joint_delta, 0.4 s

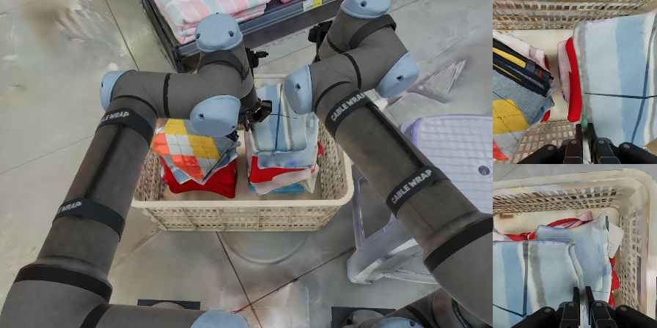R joints -65 -100 -95 -71 99 24, 553 -93 422, -2 17 -98, 2 -98 -17, 10. L joints -92 -91 -105 -74 80 -3, 479 56 423, 1 -17 -99, 2 -99 17, 10. Camera 56 42 1164, 40 2 -92, 3 -100 -1

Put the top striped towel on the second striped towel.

R471507472526498486490 L466473503522503482490
